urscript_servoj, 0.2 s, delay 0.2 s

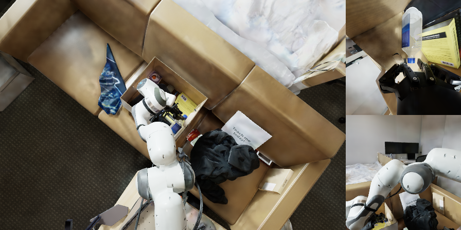R joints 39 77 6 -60 -38 97 92, 519 297 200, -1 -72 -69, 50 59 -63, 39. Camera 411 292 1505, 6 4 -100, 55 -83 0
servoj([0.6840, 1.3437, 0.1002, -1.0461, -0.6634, 1.6998, 1.6091])
rq_move(138)

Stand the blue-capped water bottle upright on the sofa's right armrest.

servoj([0.6488, 1.3274, 0.0960, -1.1319, -0.6741, 1.7972, 1.6281])
rq_move(139)
